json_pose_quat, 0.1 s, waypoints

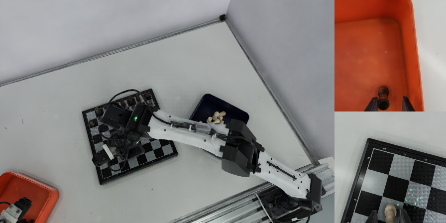R 315 84 49, -15 49 -86, 96 27 -1, 26. L 216 411 44, 24 -30 -93, -76 -65 1, 28. Camera 127 -12 771, 36 -14 -92, -36 -93 0
{"right": {"position": [0.315, 0.084, 0.049], "rotation": [0.217, -0.583, -0.767, -0.157], "gripper": 0.026}, "left": {"position": [0.216, 0.411, 0.044], "rotation": [0.087, 0.892, -0.410, 0.172], "gripper": 0.028}}

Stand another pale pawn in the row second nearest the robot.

{"right": {"position": [0.313, 0.077, 0.082], "rotation": [0.218, -0.580, -0.767, -0.169], "gripper": 0.027}, "left": {"position": [0.219, 0.411, 0.071], "rotation": [0.079, 0.890, -0.413, 0.178], "gripper": 0.029}}
